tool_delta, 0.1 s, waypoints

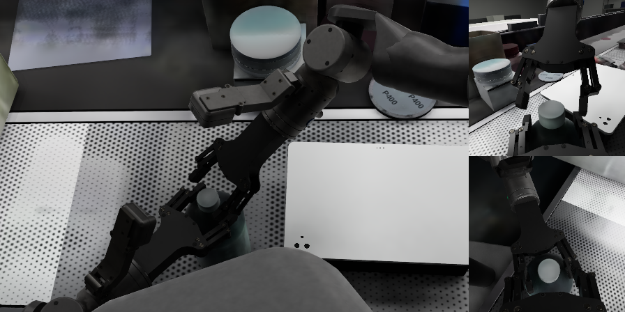R -104 745 403, -69 61 -38, -48 0 88, 61. L -102 783 405, 71 8 70, 70 1 -71, 58. Camera 948, -8 85 52, 100 9 0

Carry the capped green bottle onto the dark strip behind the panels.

R498500500499500501501 L496500500500499500460
